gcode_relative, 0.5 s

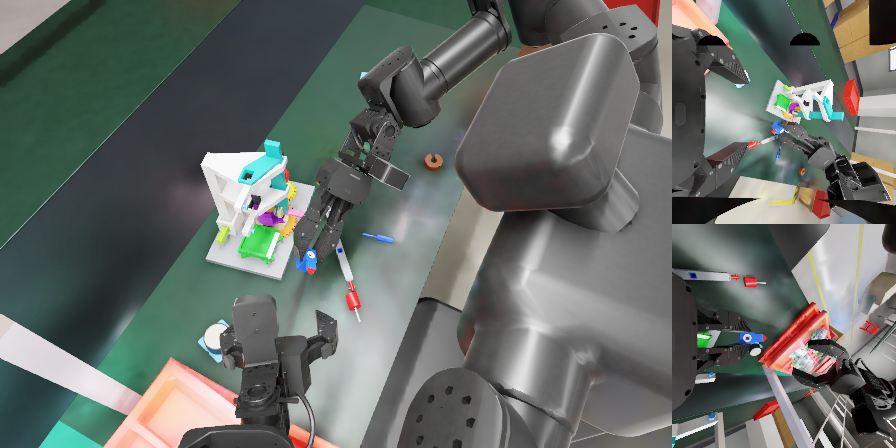R 330 2 148, 8 80 -59, 70 38 61, 22. L 297 137 191, 40 -58 -71, -82 -57 0, 108. Camera 101 321 886, 25 -46 -85, -88 -47 0

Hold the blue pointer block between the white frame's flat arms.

T1 G91 G1 X15.8 Y-9.2 Z11.9 A4.8 B-2.2 C-3.8 S0.0
T2 G91 G1 X0.0 Y0.0 Z0.0 A0.0 B0.0 C0.0 S107.3
